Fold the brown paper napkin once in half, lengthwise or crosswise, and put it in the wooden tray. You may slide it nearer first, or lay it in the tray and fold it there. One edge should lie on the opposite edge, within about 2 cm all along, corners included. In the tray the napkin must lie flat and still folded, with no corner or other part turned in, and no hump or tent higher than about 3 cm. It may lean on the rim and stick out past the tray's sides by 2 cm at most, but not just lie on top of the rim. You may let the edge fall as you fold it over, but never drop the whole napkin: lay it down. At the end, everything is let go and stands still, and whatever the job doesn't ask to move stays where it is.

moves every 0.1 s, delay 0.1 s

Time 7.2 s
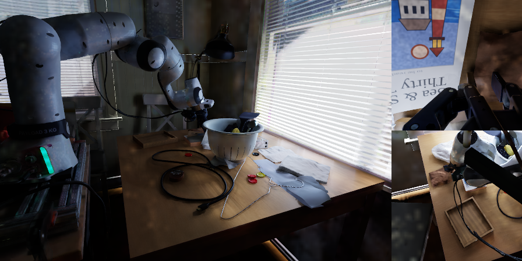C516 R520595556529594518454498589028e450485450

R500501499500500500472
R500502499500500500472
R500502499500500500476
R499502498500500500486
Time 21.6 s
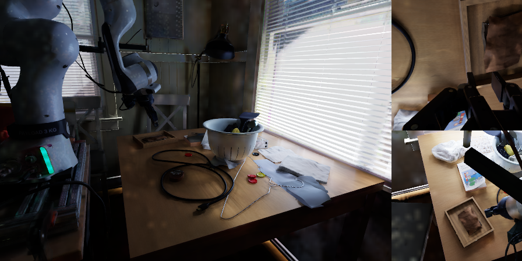C516 R451569508524594526453487588028e414421434

hold
hold
hold
hold
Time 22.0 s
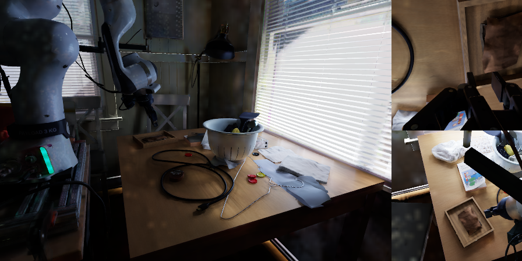C516 R450569508523594526453487587028e414421434

hold
hold
hold
hold
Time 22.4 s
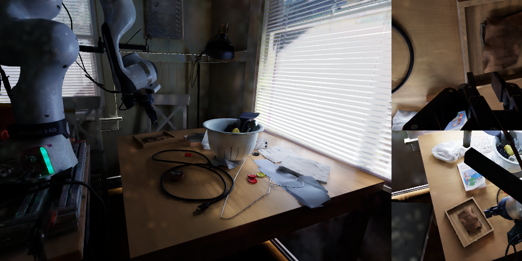C516 R450569508523594526453487587028e414421434

hold
hold
hold
hold
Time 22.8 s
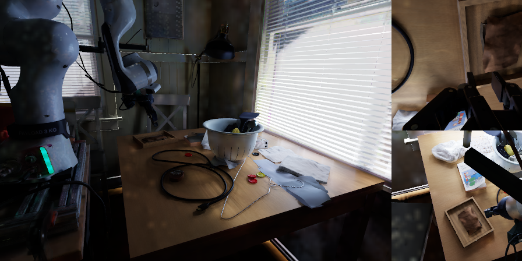C516 R451569508524594526453487588028e414421434

hold
hold
hold
hold
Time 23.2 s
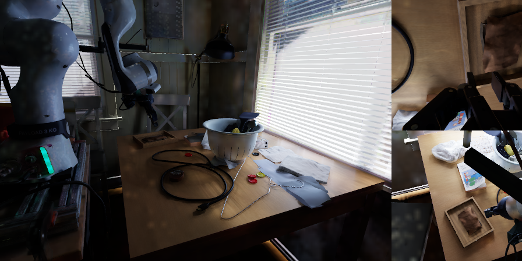C516 R451569508524594526453487588028e414421434

done
